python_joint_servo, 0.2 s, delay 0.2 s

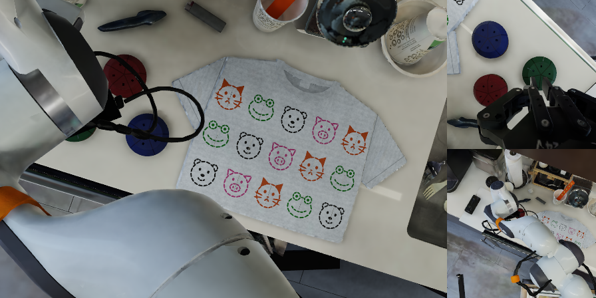R joints 38 44 1 -80 2 112 15, 510 434 261, -22 -9 -97, -38 93 0, 17. Camera 439 300 1010, 1 -15 -99, 1 -99 15
arm.servo_j([0.663, 0.775, 0.024, -1.398, 0.042, 1.958, 0.260])
arm.gripper.move(0.017)

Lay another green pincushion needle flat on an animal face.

arm.servo_j([0.669, 0.854, 0.034, -1.247, 0.041, 1.844, 0.239])
